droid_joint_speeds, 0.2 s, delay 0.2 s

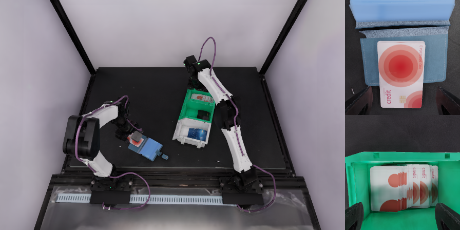R joints 25 144 143 -77 18 39, 500 -129 117, 31 -19 -93, -28 -95 10, 68. L joints -7 94 52 -53 12 113, 234 237 42, -11 -20 -97, -87 50 0, 62. Camera -182 -3 965, 51 3 -86, 2 -100 -2

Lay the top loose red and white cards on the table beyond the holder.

[0.00, 0.00, 0.00, 0.00, 0.00, 0.00, 0.21, 0.01, 0.06, -0.02, 0.03, 0.11, 0.05, 0.30]
